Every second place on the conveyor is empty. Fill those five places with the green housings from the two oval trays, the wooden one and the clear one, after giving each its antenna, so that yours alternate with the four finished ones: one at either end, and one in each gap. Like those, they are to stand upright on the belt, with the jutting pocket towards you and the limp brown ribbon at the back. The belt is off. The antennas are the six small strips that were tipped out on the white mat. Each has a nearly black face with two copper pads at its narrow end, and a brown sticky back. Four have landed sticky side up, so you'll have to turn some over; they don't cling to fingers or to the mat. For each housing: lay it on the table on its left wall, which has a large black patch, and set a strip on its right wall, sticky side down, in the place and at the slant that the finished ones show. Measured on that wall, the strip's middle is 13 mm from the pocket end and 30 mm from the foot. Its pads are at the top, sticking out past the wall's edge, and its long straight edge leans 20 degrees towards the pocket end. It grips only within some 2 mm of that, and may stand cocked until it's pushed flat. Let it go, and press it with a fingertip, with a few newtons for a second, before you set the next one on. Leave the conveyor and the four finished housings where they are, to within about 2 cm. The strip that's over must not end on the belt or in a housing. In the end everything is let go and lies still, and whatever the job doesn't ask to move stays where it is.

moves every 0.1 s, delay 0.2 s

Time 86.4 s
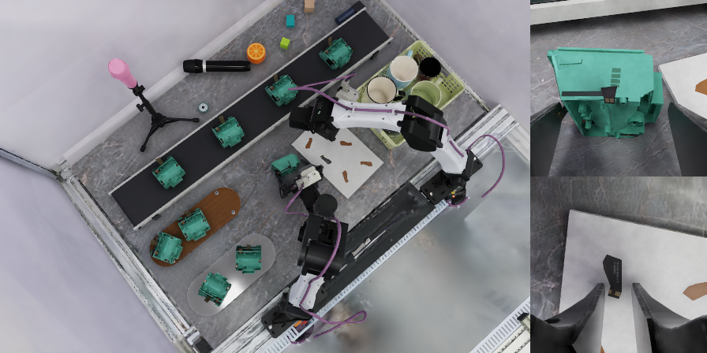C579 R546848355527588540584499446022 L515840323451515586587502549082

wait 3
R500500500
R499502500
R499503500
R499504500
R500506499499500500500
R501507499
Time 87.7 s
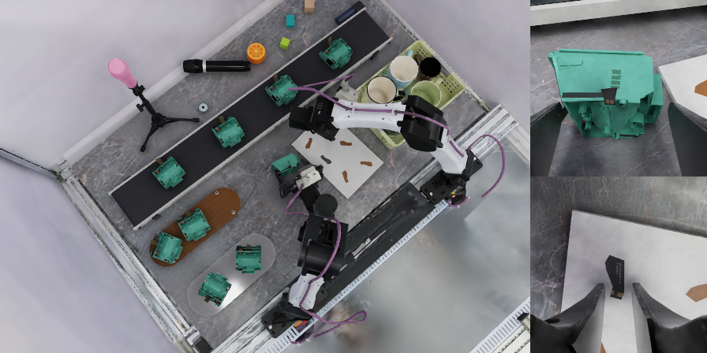C579 R545848355526588540584500446022 L515840323451514586587502549082

R502509496497500498495
R502509496497500498495
R502509496497500498495
R501509497497500498495
R501509497497500498495
R501509496497500499495
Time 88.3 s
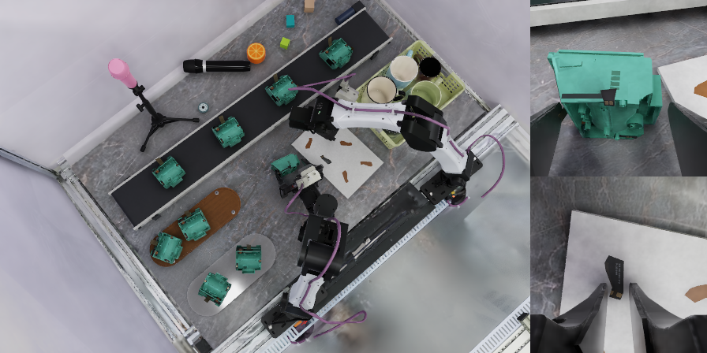C579 R545848355527588540584499446018 L515840323451514586587502550082

R501509496497501499495
R501509496497501499495
R501509496497501499495
R501509496
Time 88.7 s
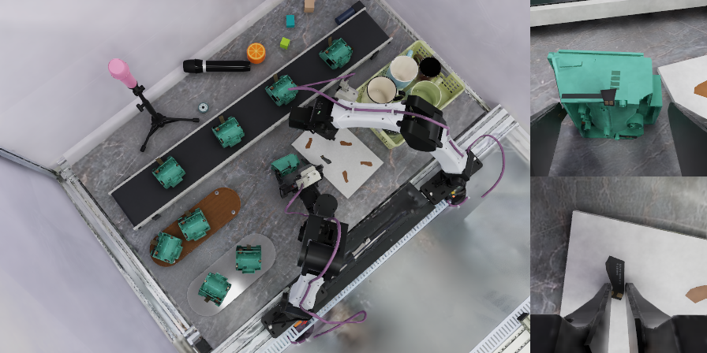C579 R545848355527587540585499447011 L515840323451514586587502550082

R501509496
R501509496
R501508496
R501507497
R500506497498501500500
R500504497
R500503498499501500500
R500501498
R499500499500501501500
R499497499
R499495499
R499491498
R499487498
R499482499
R499478499
R498479499
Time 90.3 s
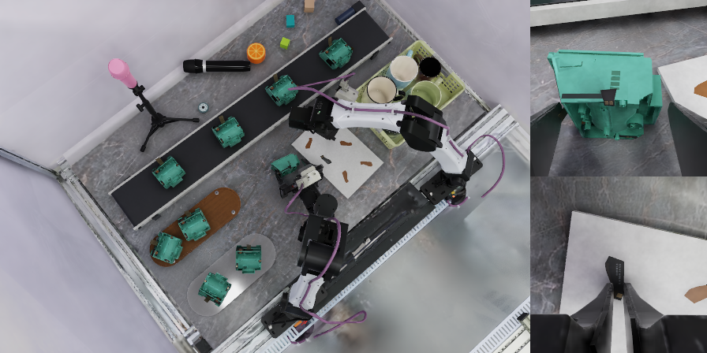C579 R546848355527587540585498447009 L515840323451514586587502550082

R498481499
R499484499
R498485499
R497485499
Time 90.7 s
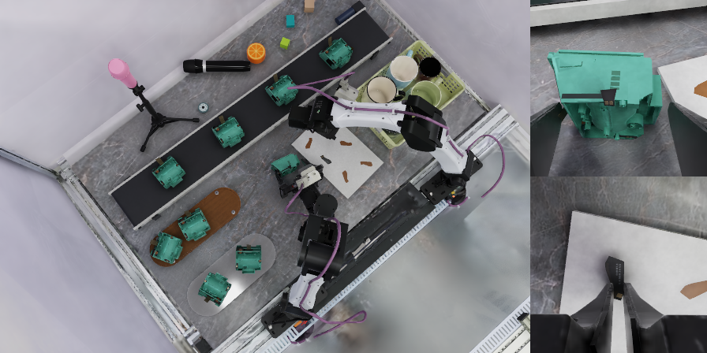C579 R546846355528587540585497447009 L515840323451514586587502550082

R497485500
R497486500500501503500
R498488500500501503500
R498490499
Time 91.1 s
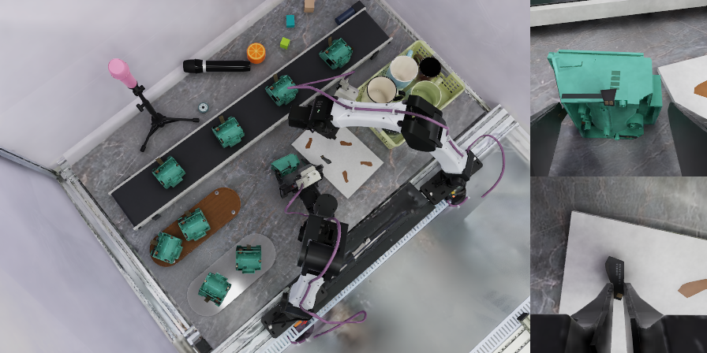C579 R546845355529587540585497447009 L515840323451514586587502550082

R498491499
R497492500501500503500
R497492500
R498495501
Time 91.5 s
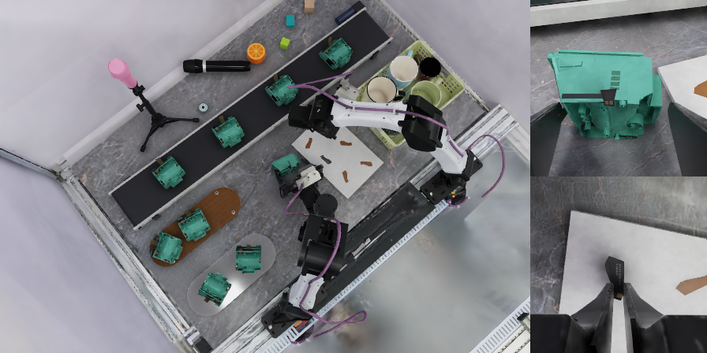C579 R546844355529587540584497446009 L515840323451514586587502550082

R499498501
hold
R500503500
R500503500
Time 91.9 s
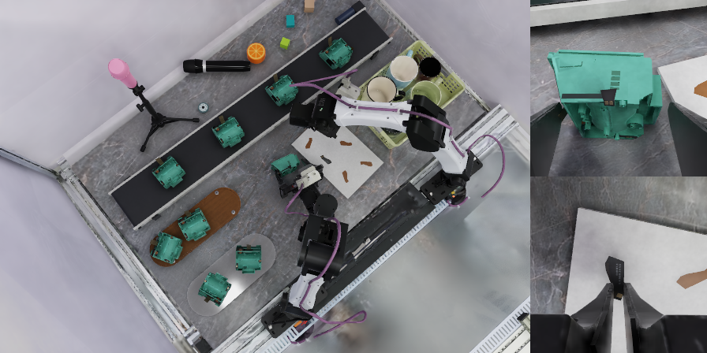C579 R545842355527588540584499446009 L515840323451514586587502550082

R500503501
R500503501
R500503501
R500503500
R500503500
R500503500
R501503501
R501503500
R502503500
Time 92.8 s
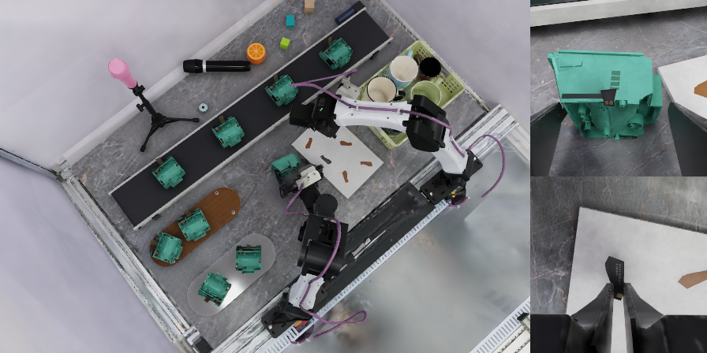C579 R545842355526588540584500446009 L515840323451514586587502550082

R502502500
R502502500
R502493500500498499500 L504498492
R502484500500496499500 L509496483
R498474497500488499500 L515493471
R495464493500480499500 L519492461
R494465494500482500500 L513495468
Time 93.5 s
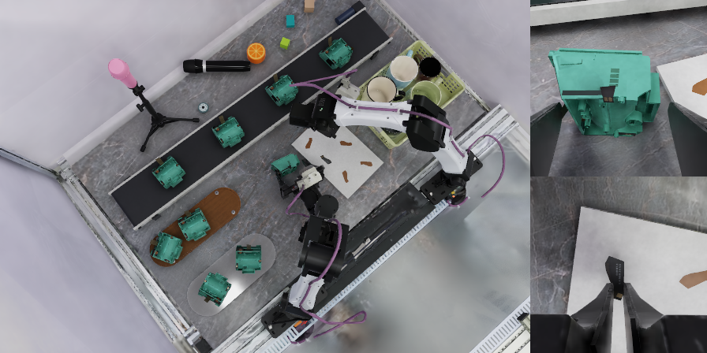C579 R545842355526588540585499447009 L516839321451514586587502549082

R489461491501480501500 L506490468499496500500
R487462489501479501500 L501486466498494501500
R487466487502478500500 L500483462497494502500
R487467485502477500500 L498477462497495502500
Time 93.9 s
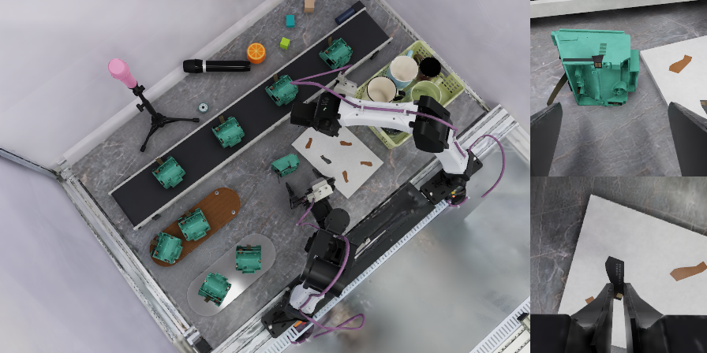C579 R544836354521588542591498460009 L523834313452512587588499548082

R486466485502477501500 L492480464495494504500
R485465486502478501500 L488484465493494505500
R483464485502477502500 L487484466492494506500
R482465483502475502500 L486486467490494508500
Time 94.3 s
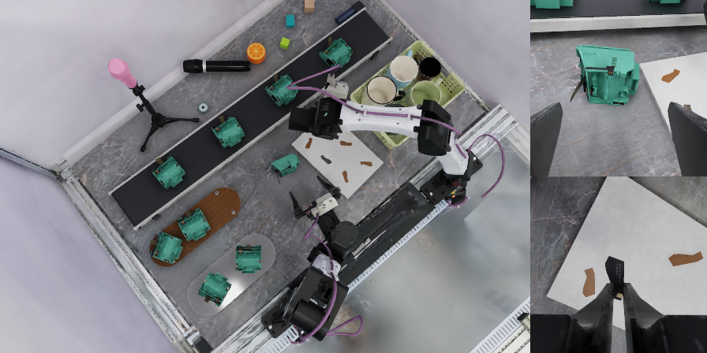C579 R540832350514589544597496478009 L524820305450507586586493550082

R485468484502478502500 L486493472489495508500
R482468481502476502500 L489504481489496508500
R478466478502474503500 L493512490489498508500
R474466474502471503500 L497517495489499508500
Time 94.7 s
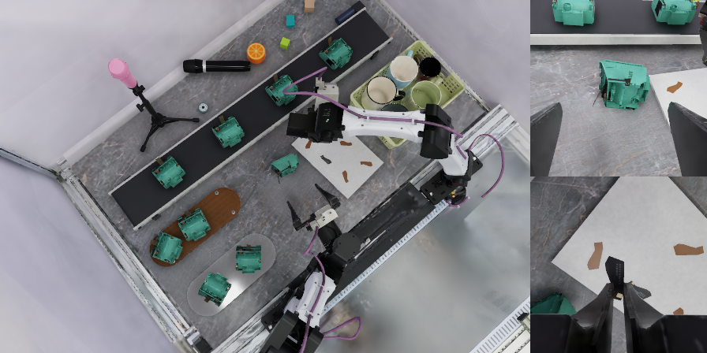C579 R537827345505589546600495497009 L522810297446506584584491554082

R472467471501469503500 L499514497492500506500
R472472469501468502500 L500511498493500505500
R473477469500468501500 L500510498495500504500
R472486467499467500500 L500508498495500503500
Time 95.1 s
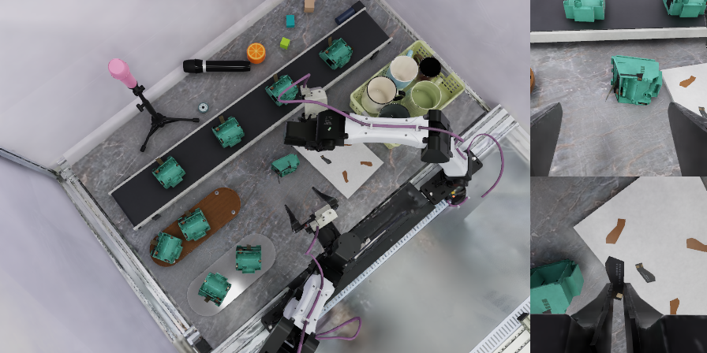C579 R530820339493588547598496522009 L520811296445509583583497555082

R470493466498468500500 L500505499497500502500
R474500473498475500500
R476510476498477500500
R478515479498478501500
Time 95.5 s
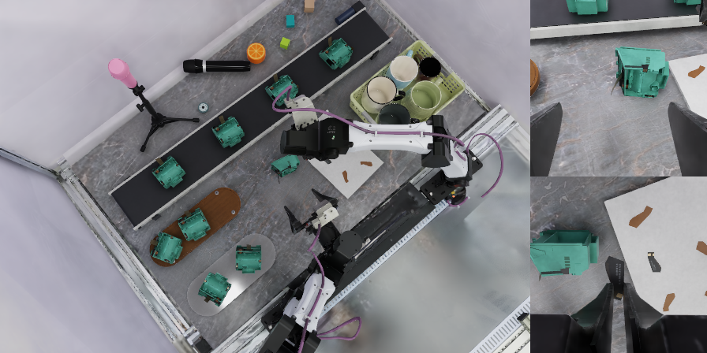C579 R525814332481588543588496547009 L520814295445511583583503555082

R478516480498478502500
R482515482498483502500
R484511485498487503500
R485508488498490504500
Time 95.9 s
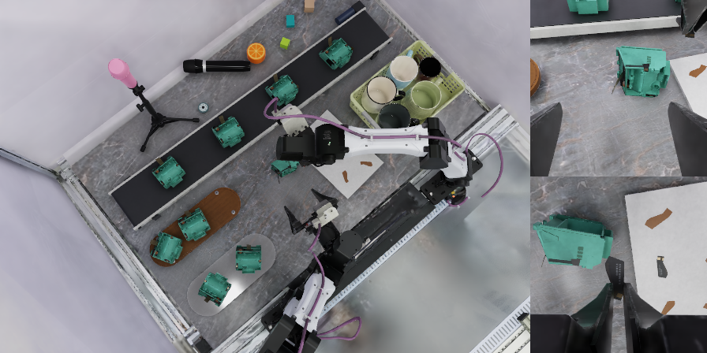C579 R522818328476589539579494561009 L520814295445511583583503555082

R488509489498492503500
R489509489498493504500
R489507490498494504500
R489507490498494504500
